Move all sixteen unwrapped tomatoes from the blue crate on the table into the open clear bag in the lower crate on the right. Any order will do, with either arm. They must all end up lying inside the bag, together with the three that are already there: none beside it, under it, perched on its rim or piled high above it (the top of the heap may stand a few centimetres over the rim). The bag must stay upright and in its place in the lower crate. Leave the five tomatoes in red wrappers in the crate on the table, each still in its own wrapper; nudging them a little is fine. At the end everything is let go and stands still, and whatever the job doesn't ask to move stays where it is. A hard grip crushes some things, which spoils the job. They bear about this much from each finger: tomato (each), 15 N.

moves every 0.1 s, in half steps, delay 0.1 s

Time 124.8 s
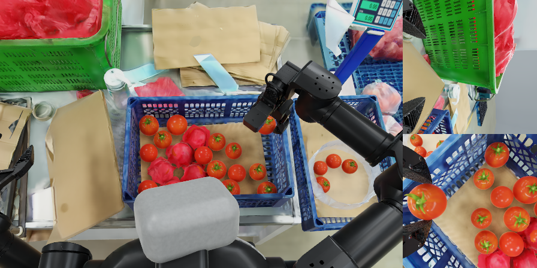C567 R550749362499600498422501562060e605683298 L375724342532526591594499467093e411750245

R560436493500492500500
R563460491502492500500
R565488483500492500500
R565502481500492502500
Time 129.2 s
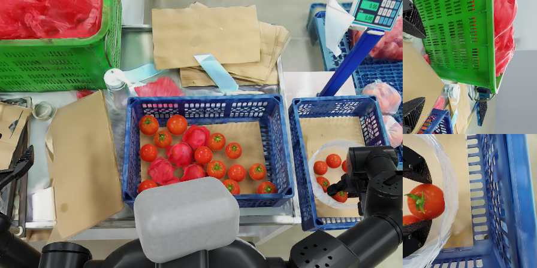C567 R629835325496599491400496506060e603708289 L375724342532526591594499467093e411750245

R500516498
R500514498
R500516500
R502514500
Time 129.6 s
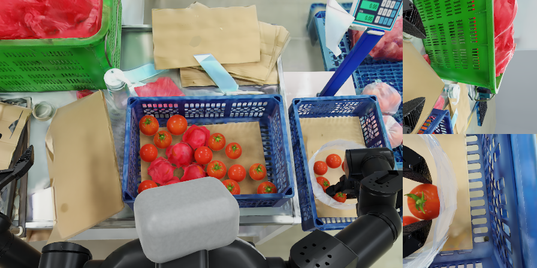C567 R628839324496599491400496506060e600711290 L375724342532526591594499467093e411750245

R502508500
hold
hold
hold
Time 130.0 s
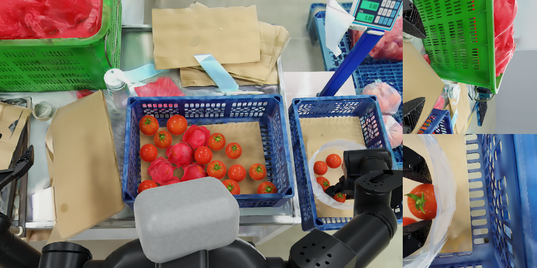C567 R629840324496599491400496506060e599712291 L375724342532526591594499467093e411750245

hold
R500500500500498500514
R500498500500498500510
R498496500500500500507
R500494502
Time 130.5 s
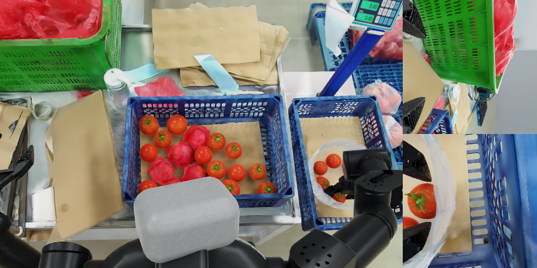C567 R629839324496599490400497505069e600712290 L375724342532526591594499467093e411750245

R500482504
R498472504
R500450508
R498434510
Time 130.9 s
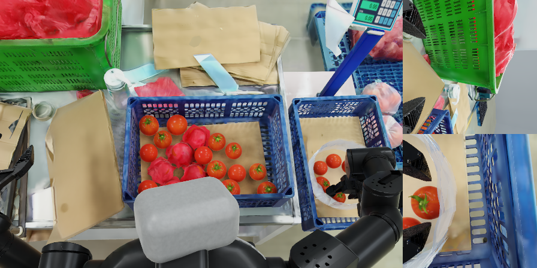C567 R629834323497599490400497506069e604707288 L375724342532526591594499467093e411750245

R497412522
R495398528
R490390540
R488390543
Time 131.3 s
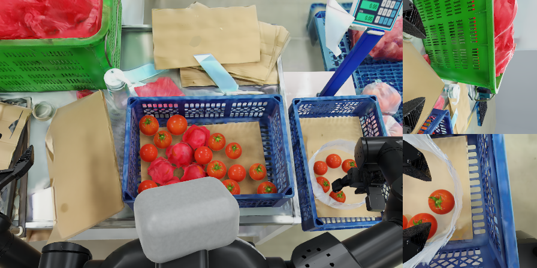C567 R629815326497599489400497506069e611696285 L375724342532526591594499467093e411750245

R486390545
R486392543
R486404537
R484416531
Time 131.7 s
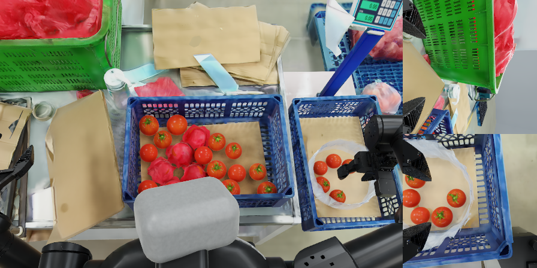C567 R627795333496599490400497506069e613687284 L375724342532526591594499467093e411750245

R487438519
R487452515
R492476506
R496490506
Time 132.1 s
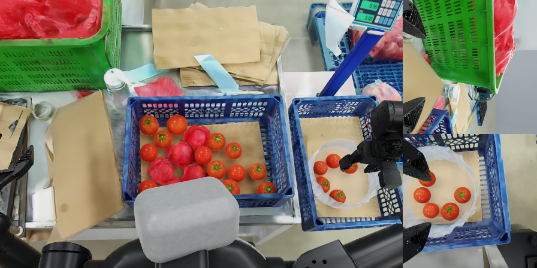C567 R625785336496599490400497506069e614684284 L375724342532526591594499467093e411750245

hold
hold
R490488500502500500519
R480476497502500500519
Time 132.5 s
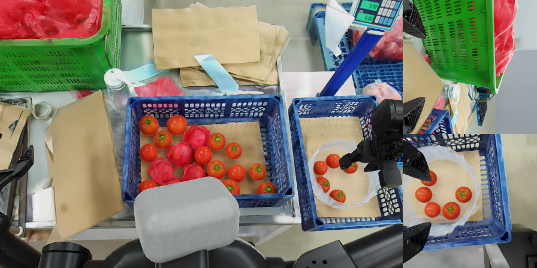C567 R624785335497600491400497506072e614683283 L375724342532526591594499467093e411750245

R464458496500500502516
R452446496498500504507
R434432497498502506500
R424424492498504506500
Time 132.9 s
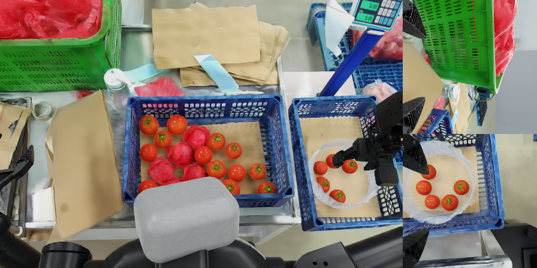C567 R614774334494599489400495507088e616681281 L375724342532526591594499467093e411750245

R419422486496506508500
R415422482494506508500
R415430482494506508500
R421442482494504508500
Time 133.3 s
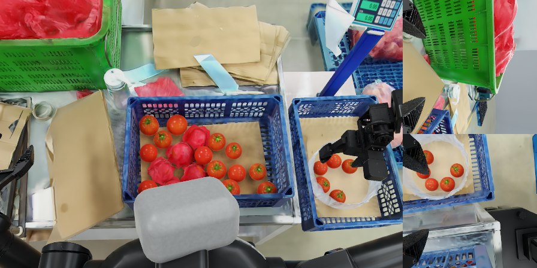C567 R597759332488598486401490512088e617677278 L375724342532526591594499467093e411750245

R431456483494502506500
R437462487496502504500
R437468487496502506500
R435470487496502506500
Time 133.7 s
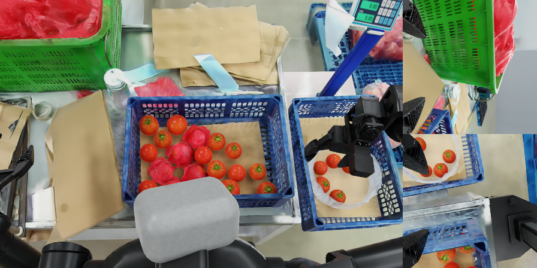C567 R583751329484597483402486515088e618675275 L375724342532526591594499467093e411750245

R433474487496504506500
R431476487496502506500
R431482487496502506500
R428486488496502504500
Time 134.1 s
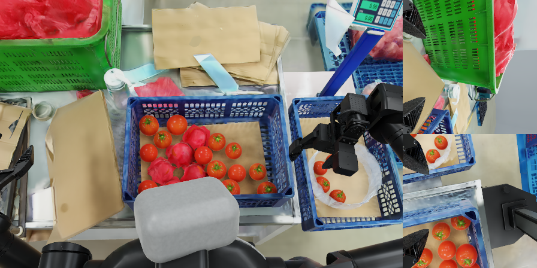C567 R570747327480596480403484519088e618674275 L375724342532526591594499467093e411750245

R426490488496502506500
R425496486496502506500
R429506486496502504500
R427512484496500506500
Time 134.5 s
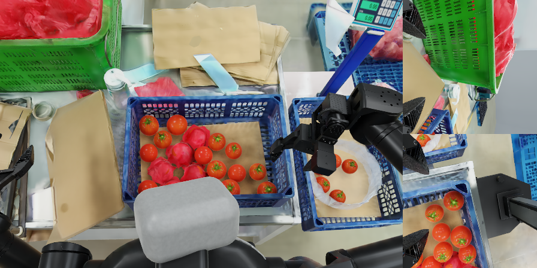C567 R555746325476594478405481523088e617674278 L375724342532526591594499467093e411750245

R431520487496500506500
R435526487496502504500
R437534487496502502500
R439540485496500504500
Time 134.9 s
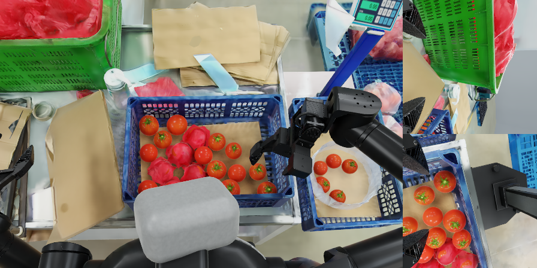C567 R541750323472593477406478526088e615674283 L375724342532526591594499467093e411750245

R443546485494500504500
R449548485494502502500
R469530488
R477528489
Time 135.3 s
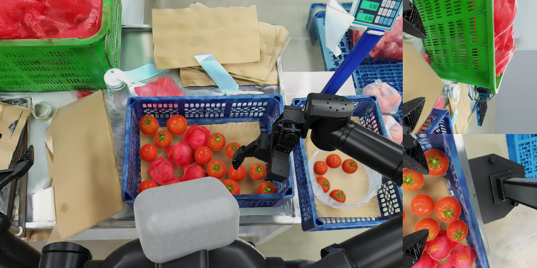C567 R532758321470592474407477527088e612676289 L375724342532526591594499467093e411750245

R474532495498500502500
R474532491
R484524495
R486520497
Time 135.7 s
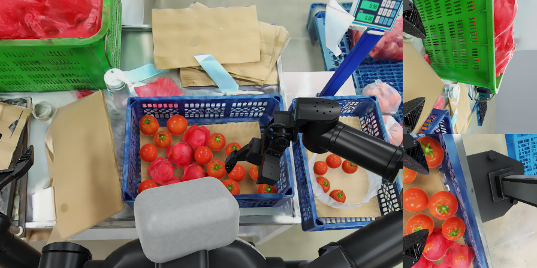C567 R527764321469591473407477528088e610678291 L375724342532526591594499467093e411750245

R488520497e496516506
R492518496e498516504
R492514498
R490512500
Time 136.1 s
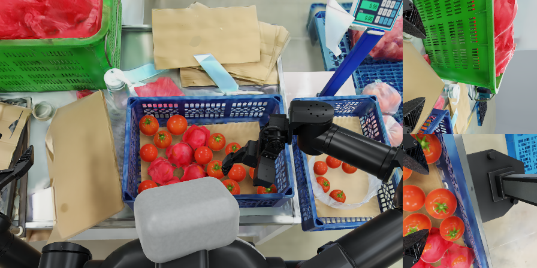C567 R525767320469591473407477528088e609680293 L375724342532526591594499467093e411750245

R490512500
R492512498
R496508498
R500504498
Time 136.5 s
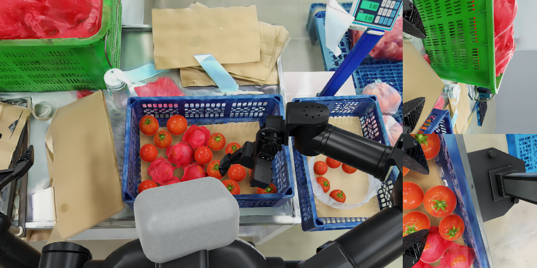C567 R524769320469591473407477528088e608681294 L375724342532526591594499467093e411750245

hold
hold
R496518496
R490534492
R491540488
